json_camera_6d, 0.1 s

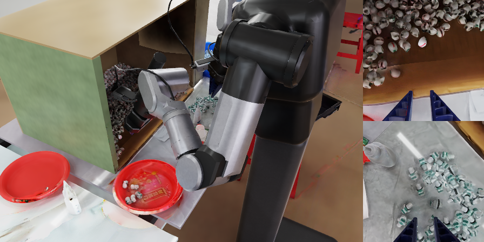R 116 -106 1221, -29 81 51, -32 -58 75, 20. L -157 31 1025, -42 44 79, 55 -57 61, 21. Camera 747, 0 -79 -62
{"right": {"position": [0.116, -0.106, 1.221], "rotation": [-0.900, -0.056, -0.432, -0.322, -0.583, 0.746], "gripper": 0.020}, "left": {"position": [-0.157, 0.031, 1.025], "rotation": [-0.722, -0.691, 0.002, 0.549, -0.572, 0.609], "gripper": 0.021}}

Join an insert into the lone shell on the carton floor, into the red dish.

{"right": {"position": [0.114, -0.101, 1.222], "rotation": [-0.883, -0.033, -0.469, -0.370, -0.566, 0.736], "gripper": 0.020}, "left": {"position": [-0.167, 0.028, 1.035], "rotation": [-0.724, -0.690, -0.014, 0.528, -0.567, 0.632], "gripper": 0.020}}
